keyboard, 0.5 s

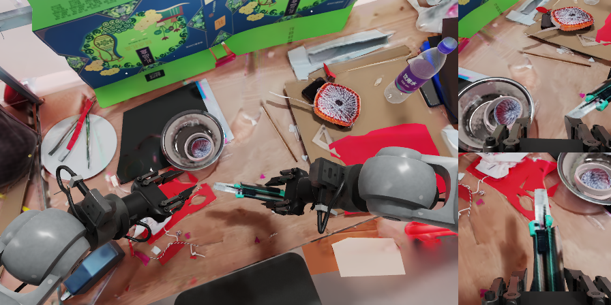R 89 666 118, -49 87 9, 21 1 98, 45. L -87 608 137, 55 67 50, 69 -3 -72, 43. Camera 772, 0 95 31, 100 0 0

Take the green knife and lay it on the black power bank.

R> a58 r22 s20 q24 x25 L> d8 r15 s59 i2 e24 l1 z20
